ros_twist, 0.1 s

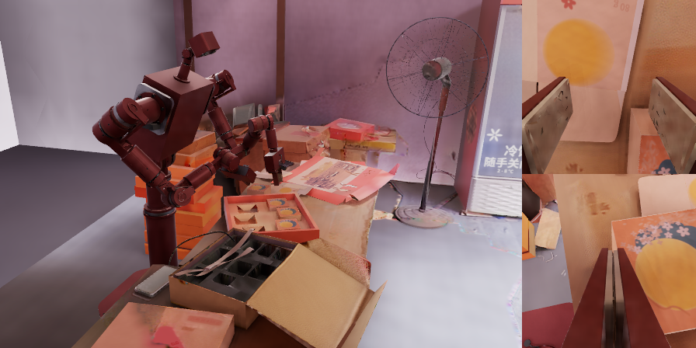R 234 201 70, 15 72 -68, 98 -21 -1, 0. L 356 270 67, 17 0 -99, -3 -100 -1, 44. Camera 977 -1679 846, -32 88 -34, 94 34 0

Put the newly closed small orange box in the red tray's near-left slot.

right_twist: {linear: {x: 0.000, y: 0.000, z: 0.000}, angular: {x: 0.00, y: 0.00, z: 0.00}}
right_gripper: {position: 0.000}
left_twist: {linear: {x: -0.004, y: -0.035, z: 0.003}, angular: {x: 0.03, y: 0.22, z: 0.02}}
left_gripper: {position: 0.044}
